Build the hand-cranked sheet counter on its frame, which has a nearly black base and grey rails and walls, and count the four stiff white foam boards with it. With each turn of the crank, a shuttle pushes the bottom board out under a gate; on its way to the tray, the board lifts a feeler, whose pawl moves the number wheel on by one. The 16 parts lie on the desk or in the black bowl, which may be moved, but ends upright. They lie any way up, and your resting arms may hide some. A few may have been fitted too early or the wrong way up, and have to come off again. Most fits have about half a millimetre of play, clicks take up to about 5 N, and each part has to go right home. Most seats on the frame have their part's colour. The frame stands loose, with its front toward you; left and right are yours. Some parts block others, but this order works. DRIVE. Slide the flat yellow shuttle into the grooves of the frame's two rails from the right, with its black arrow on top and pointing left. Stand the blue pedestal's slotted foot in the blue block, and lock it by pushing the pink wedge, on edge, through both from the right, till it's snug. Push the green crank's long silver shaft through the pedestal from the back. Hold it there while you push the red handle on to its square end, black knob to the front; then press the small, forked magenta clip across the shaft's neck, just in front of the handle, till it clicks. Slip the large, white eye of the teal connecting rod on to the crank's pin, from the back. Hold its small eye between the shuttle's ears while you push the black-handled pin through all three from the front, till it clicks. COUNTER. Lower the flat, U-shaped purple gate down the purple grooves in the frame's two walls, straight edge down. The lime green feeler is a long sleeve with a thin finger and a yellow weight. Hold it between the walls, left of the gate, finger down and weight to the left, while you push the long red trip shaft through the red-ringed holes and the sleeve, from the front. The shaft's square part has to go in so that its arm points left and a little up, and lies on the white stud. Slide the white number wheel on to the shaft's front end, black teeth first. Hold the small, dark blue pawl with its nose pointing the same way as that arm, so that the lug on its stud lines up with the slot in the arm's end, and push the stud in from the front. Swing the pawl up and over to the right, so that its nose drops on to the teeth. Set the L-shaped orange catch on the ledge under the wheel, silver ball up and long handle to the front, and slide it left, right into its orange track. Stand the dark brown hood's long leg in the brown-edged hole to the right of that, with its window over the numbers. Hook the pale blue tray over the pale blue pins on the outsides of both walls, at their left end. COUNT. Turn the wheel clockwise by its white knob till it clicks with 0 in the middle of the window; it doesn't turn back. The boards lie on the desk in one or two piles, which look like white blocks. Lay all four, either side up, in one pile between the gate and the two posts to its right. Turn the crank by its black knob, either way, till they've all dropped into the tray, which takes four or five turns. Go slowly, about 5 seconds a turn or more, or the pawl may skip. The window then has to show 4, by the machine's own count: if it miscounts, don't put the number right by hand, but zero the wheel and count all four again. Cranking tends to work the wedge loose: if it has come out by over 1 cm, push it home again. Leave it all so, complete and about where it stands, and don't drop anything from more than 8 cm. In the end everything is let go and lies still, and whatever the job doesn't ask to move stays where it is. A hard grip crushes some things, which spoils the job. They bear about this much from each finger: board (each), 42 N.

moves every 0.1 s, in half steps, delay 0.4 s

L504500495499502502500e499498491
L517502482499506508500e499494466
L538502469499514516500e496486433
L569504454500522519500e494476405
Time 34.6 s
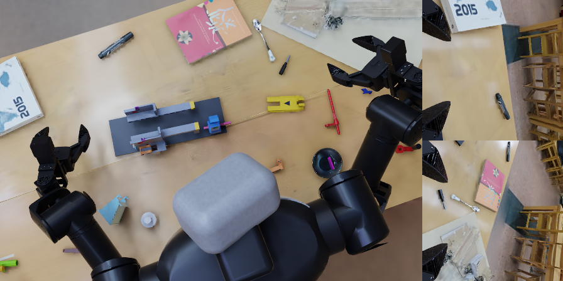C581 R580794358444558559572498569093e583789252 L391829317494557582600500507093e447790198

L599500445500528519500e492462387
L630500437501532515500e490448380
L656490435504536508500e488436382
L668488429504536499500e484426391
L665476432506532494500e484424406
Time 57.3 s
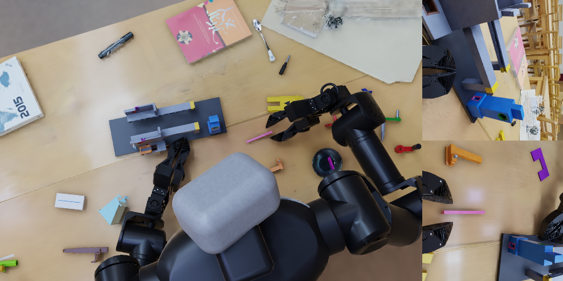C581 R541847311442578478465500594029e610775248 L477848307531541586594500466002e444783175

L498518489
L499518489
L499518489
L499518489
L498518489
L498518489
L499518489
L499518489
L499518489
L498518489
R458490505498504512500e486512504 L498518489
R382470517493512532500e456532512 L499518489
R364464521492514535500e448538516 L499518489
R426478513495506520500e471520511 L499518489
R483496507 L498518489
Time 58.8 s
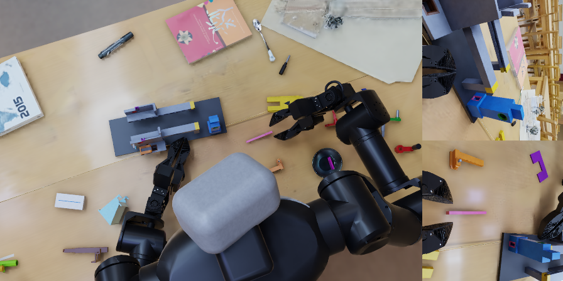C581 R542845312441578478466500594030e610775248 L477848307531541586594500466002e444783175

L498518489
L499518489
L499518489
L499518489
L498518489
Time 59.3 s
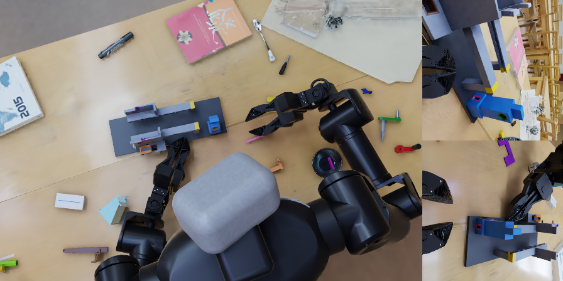C581 R524840315427565479472499596030e603780251 L477848307531541586594500466002e444783175

L498518489
L499518489
L499518489
L498518489
L498518489
L499518489
L499518489
R462484506497504509500e485510501 L498518489
R391452516492512529500e454526510 L498518489
R375442519490514535500e447528512 L499518489
R435468510494506517500e471514509 L499518489
R488494504 L499518489
L498518489
L498518489
L499518489
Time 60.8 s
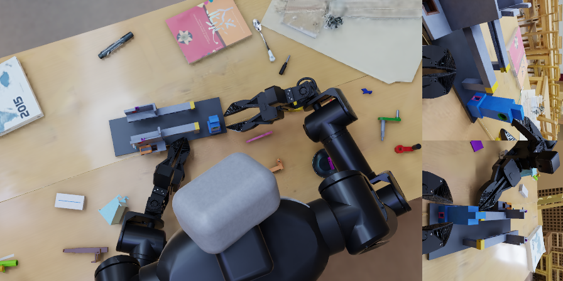C581 R507832317416551482478500598030e597783252 L477848307531541586594500466002e444783175

L499518489
L498518489
L498518489
L499518489
L499518489
L498518489
L498518489
L499518489
L499518489
R494504500500500500521 L499518489
R490506499500500500521 L498518489
R486506497499500502516 L498518489
R486504497499500502506 L499518489
R488504498 L499518489
R489502501 L498518489
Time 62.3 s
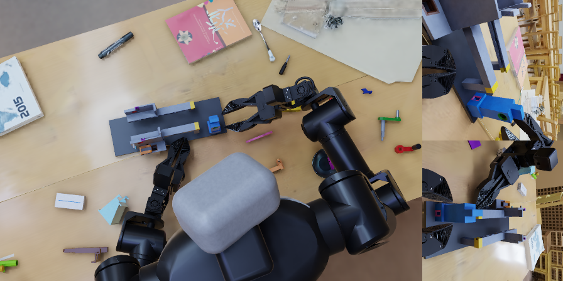C581 R505832317416551482479500598040e596784252 L477848307531541586594500466002e444783175

R490502499 L498518489
R490502499 L499518489
R490504499 L499518489
R487504500 L498518489
R488504498 L498518489
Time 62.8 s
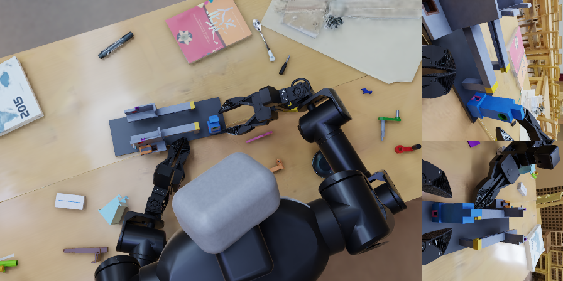C581 R503833317416550482479500598050e594784252 L477848307531541586594500466002e444783175

R490502499 L499518489
R490502499 L499518489
R490502499 L499518489
R490502499 L498518489
R492502499 L498518489
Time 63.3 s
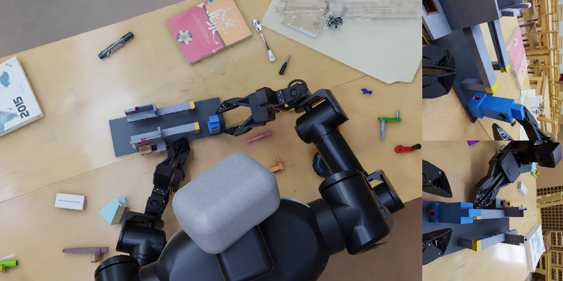C581 R501835316416550482479501598050e593785253 L477848307531541586594500466002e444783175

R494500500502500501460 L499518489
R496498501502500501460 L499518489
R496496499500498500460 L498518489
R496498499500498500467 L498518489
R496498499499500502467 L499518489
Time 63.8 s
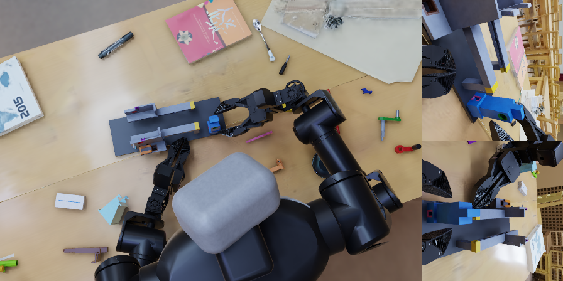C581 R500836316416551482479500598046e593785253 L477848307531541586594500466002e444783175

R496498499499500502467 L499518489
R496498499 L498518489
R496498499 L498518489
L499518489
L499518489
